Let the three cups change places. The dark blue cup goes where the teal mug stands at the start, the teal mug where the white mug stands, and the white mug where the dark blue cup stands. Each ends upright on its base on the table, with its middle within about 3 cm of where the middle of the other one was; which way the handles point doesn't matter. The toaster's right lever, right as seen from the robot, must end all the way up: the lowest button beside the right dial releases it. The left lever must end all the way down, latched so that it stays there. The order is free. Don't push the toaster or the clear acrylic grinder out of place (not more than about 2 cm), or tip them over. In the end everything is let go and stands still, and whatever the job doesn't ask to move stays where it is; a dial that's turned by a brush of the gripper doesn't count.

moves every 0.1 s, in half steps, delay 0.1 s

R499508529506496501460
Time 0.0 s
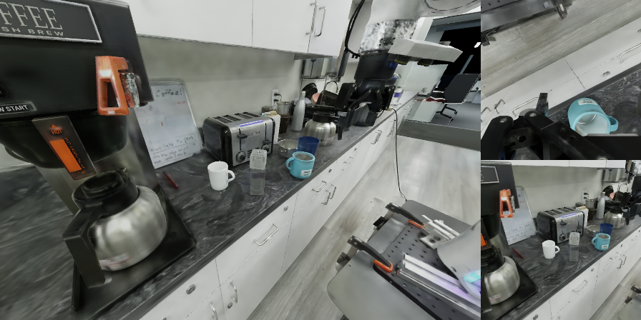C528 R578535354494599492403492476088e658448269

R501518558513492505460
R502518560511490505460
R505524573513488505464
R506526586515486506474
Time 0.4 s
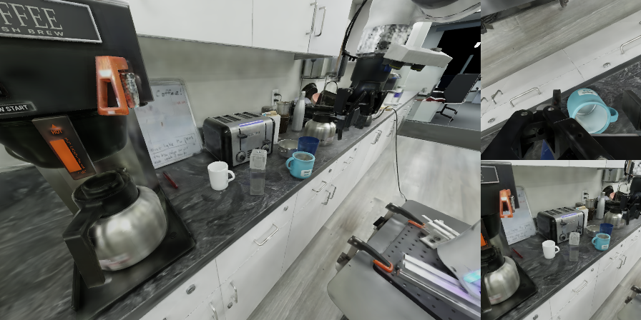C528 R578537360492600496404491473059e657447270

R505526590517486506484
R506530596519486507494
R505530600519484507500
R504528596519484505500
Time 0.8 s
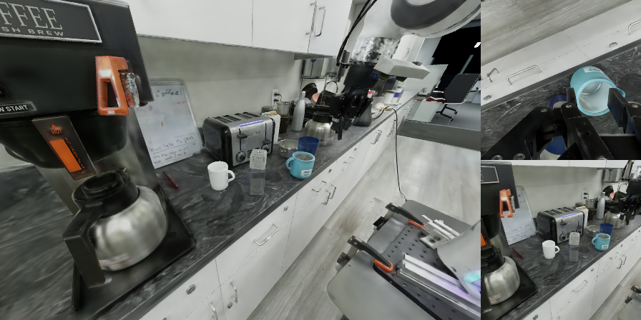C528 R578540372488599504406490467038e654445275

R506530596519484505500
R505530600521484505500
R504528596519484505500
R505528592519484505500
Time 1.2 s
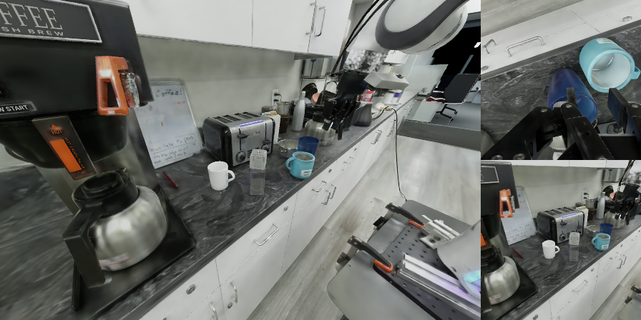C528 R578544385484598513409490460038e650443282

R504526585518484504500
R504522579516486504500
R504518569514488503500
R499510555510490502500
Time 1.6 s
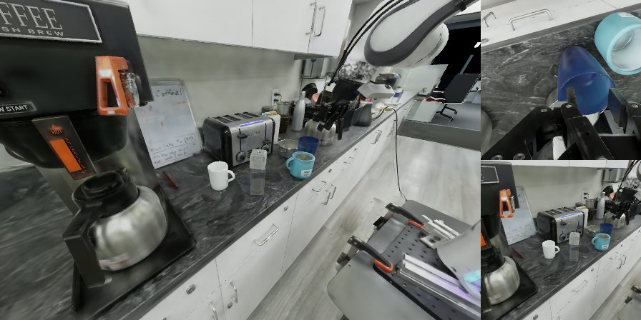C528 R579548396481596520412492454038e647442289

R497506547508492502500
R494502542507492504500
R495502538507494504500
R494502535505494503500
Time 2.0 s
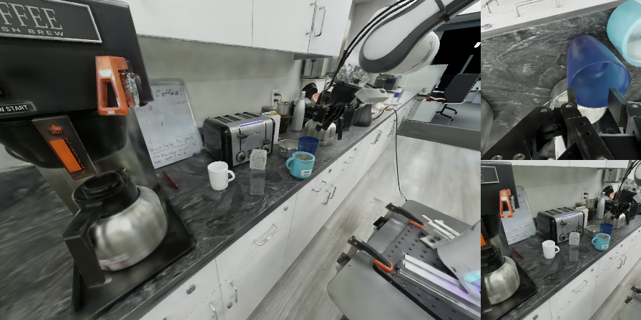C528 R580550401479595523413493451038e645441293

R492502533505494503500
R490502533505494503500
R490502533505494505500
R490500524503496505500
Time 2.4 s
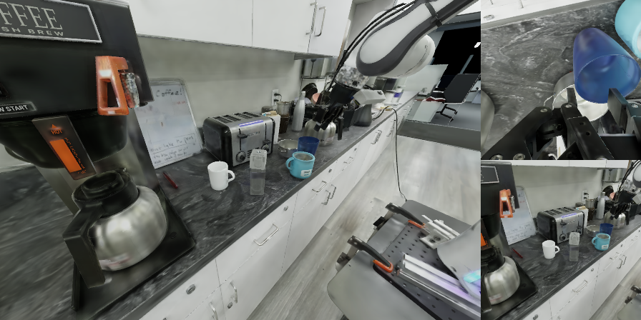C528 R580551404479594525414494449038e644441295

R491498519
R490496514
R491496512
R491496512
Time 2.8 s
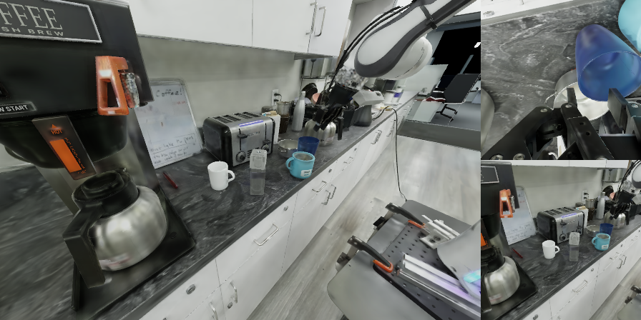C528 R580551406478594525414494449038e644441296

R491496512
R491496510
R494498507
R497500503
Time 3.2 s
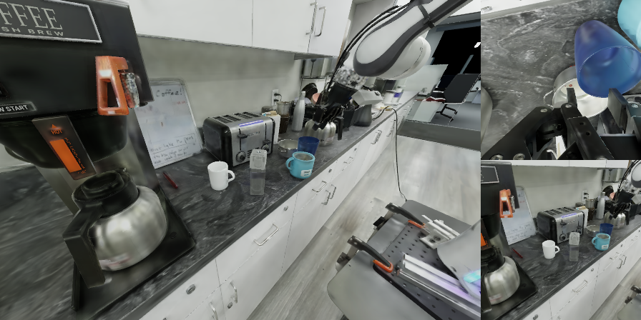C528 R579551407477594525415493448038e643441297

hold
hold
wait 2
R499522504
R496546507
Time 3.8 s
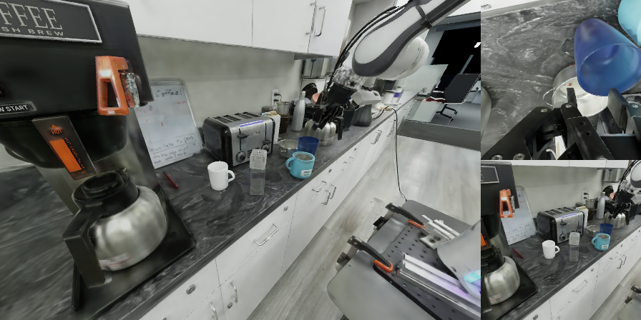C528 R579551407476594525415493448038e643441298

R496566507
R499578506
R501576502
R502570500
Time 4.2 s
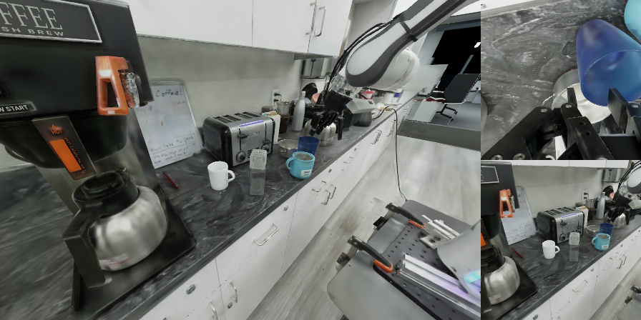C528 R578559409476594526415492448038e640441303

R502558499
R503552497
R503536495500500498489
R503522495500500498489
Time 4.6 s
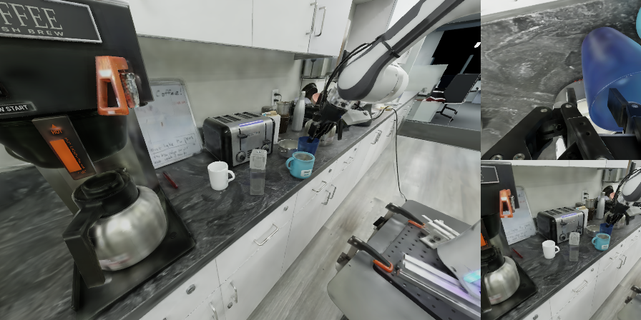C528 R578568409476594525415493448037e635442309

R504510493502500500465
R504504493502500500473
R504500493502500500476
R504502493500500500486
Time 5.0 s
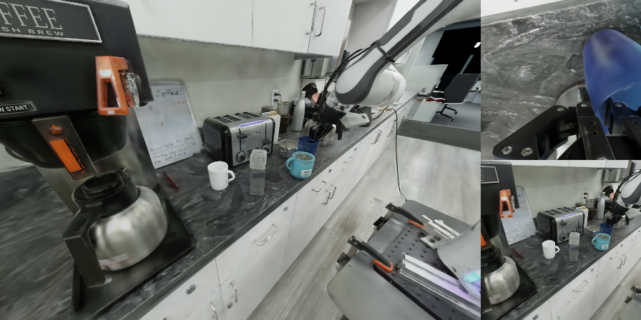C528 R577569410477594526415493448011e634442311

R504502491500500500493
R506502491500500500494
R506502491500500500494
R504502491
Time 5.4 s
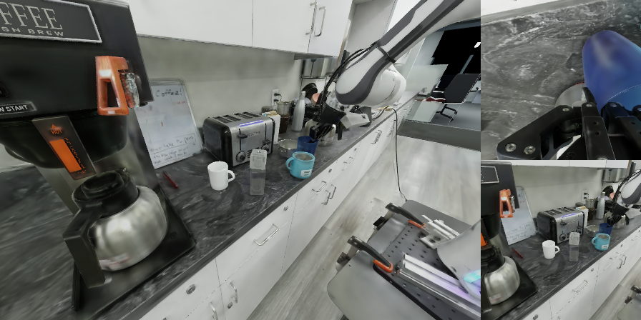C528 R577569410476594526415493448007e634442311

R504502493
R503502495
R501502496
R501470496
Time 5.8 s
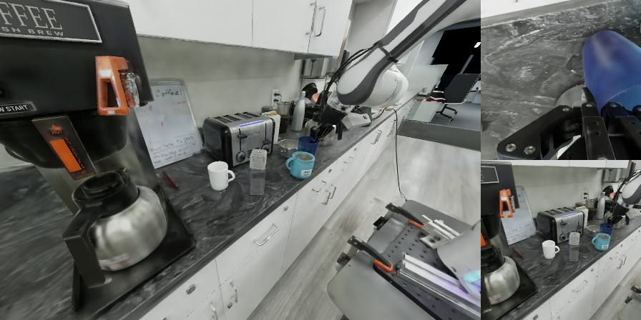C528 R578569409476593527415493448007e635442310

R500438498
R500440498
R501444504
R502460509
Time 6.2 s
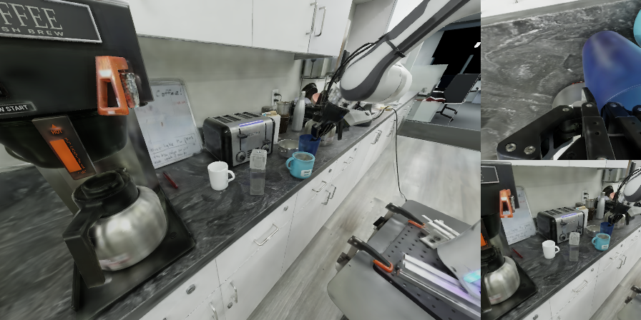C528 R578566408476594526416493446007e637441307

R502476509
R502484509
R502486509
R500484508
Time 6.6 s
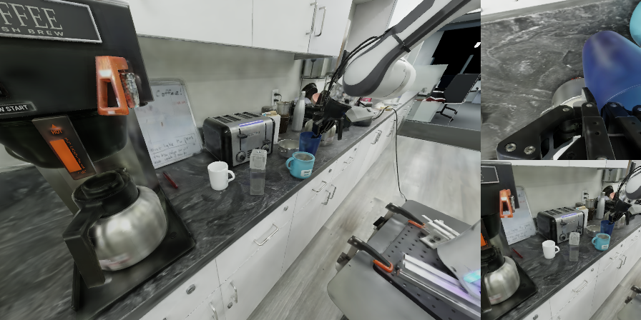C528 R578563408476594526416493446006e638441305

R498486508
R494490507
R495494505
R495500503
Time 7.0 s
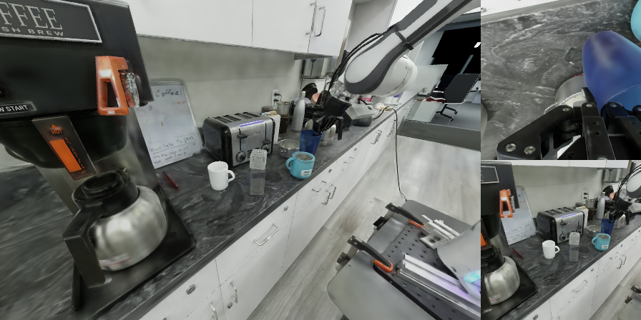C528 R579562409476594526415493448006e639441305

hold
hold
hold
hold
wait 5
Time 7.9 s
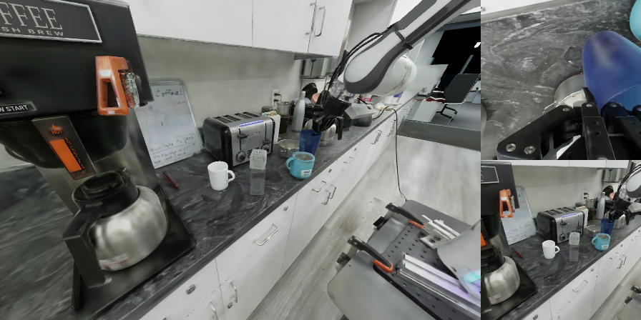C528 R578562408477594526415493448006e639441305

hold
hold
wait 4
R522502520
R544504539
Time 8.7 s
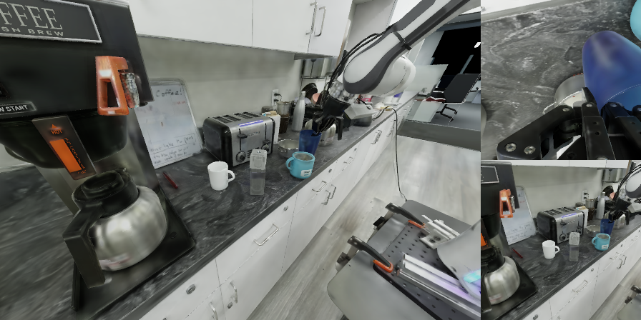C528 R578562409477594526415493448006e638441305

R544504539
R554506550
R557508553
R557508555
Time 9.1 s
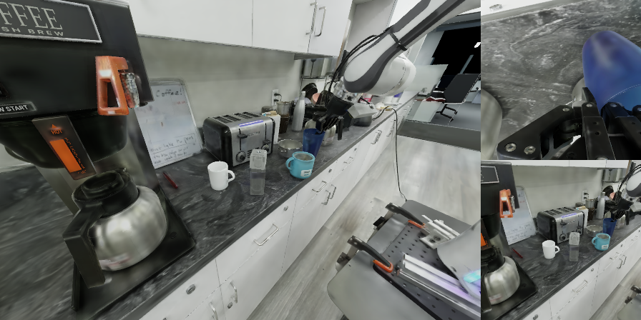C528 R585562415477594527414494449006e638441308

R562512560
R560516559
R556516557
R540514540
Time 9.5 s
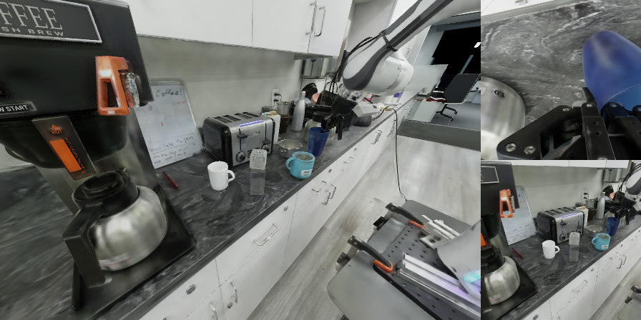C528 R595563423477593527414494449006e637442312

R531516534
R524516528
R523516526
R521514524
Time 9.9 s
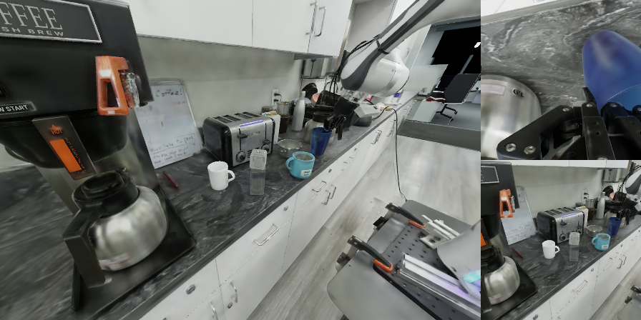C528 R600566429477594527414494449006e636443317

R518512521
R513508515
R506510508
R503514505
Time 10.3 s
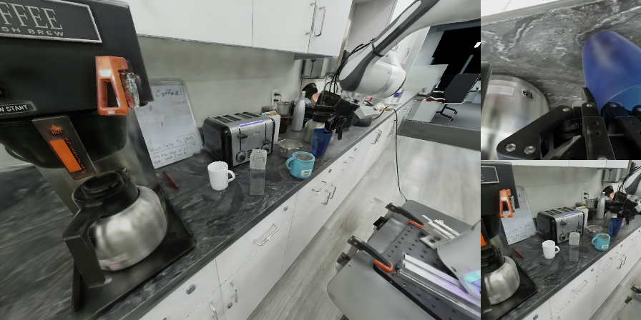C528 R603568431478594527414494449006e635444319

R502518500
R501518502
R501512502
R501510502
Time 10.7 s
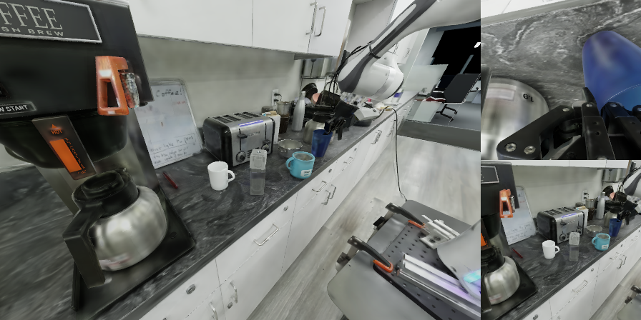C528 R603569432477594526414493449006e634444321

R502510500
R502510500
R502510500
R502510500
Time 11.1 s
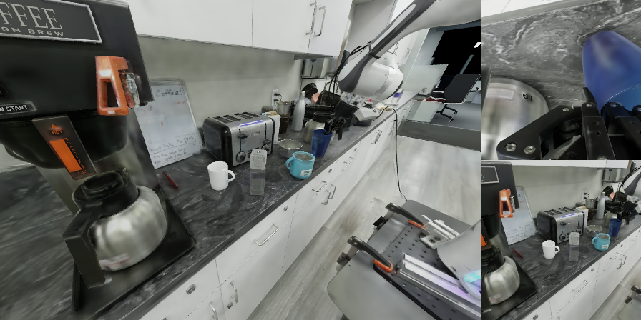C528 R603569432477594526414493449006e634444321

R502510500
R502510500
R502510500
R502510500
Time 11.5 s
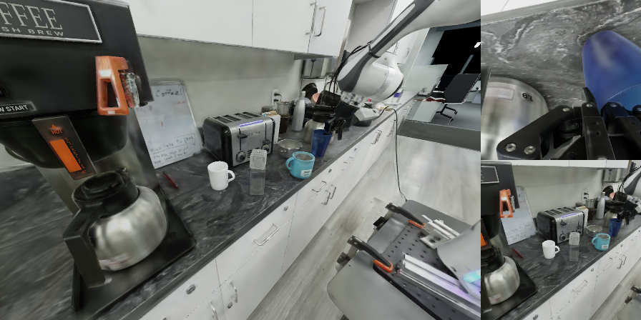C528 R603569432476593526415493448006e634444321

R502510500499500498532
R502510500499500498532
R502508500499500498529
R501500502500500498520
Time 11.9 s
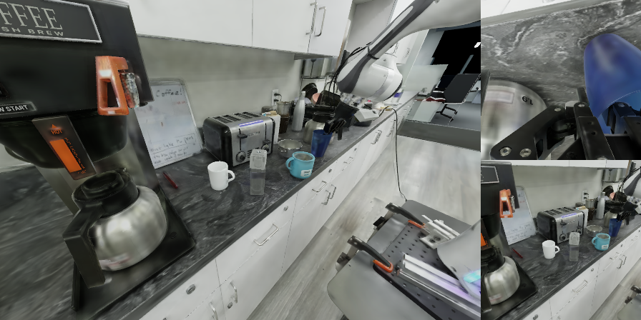C528 R603571431477594525415493448023e633445322

R499490504502500500510
R500486502
R498488500
R499492496
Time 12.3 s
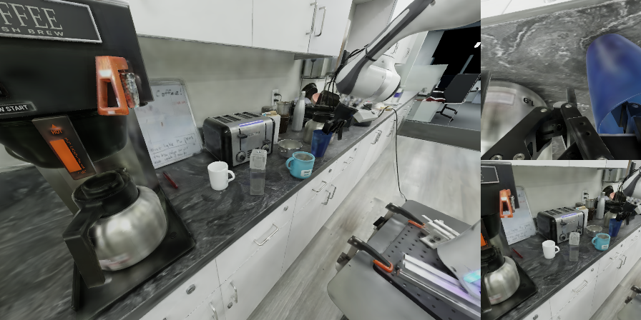C528 R603572432477594525415493448039e633445323

R499492494
R499494494
R501496494
R502498492
